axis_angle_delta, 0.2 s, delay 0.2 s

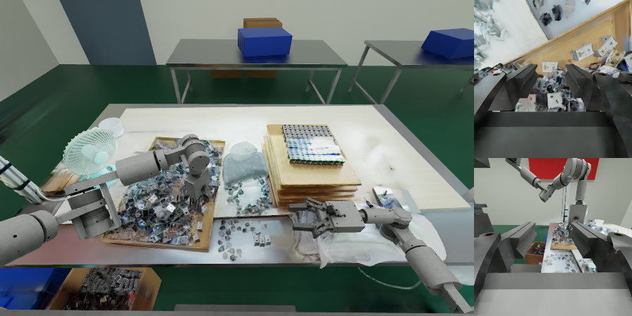R 438 -182 257, -2 100 -1, 100 2 1, 54. L 580 143 95, 0 0 -100, -88 47 0, 44. Base. Camera 105 2 851, 71 0 -71, 1 -100 1

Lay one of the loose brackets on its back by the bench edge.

right position: 0.0 0.0 0.0; gripper: 5.4
left position: 0.2 -0.3 -2.0; rotation: -0.01 -0.02 -1.00 1.4; gripper: 4.6
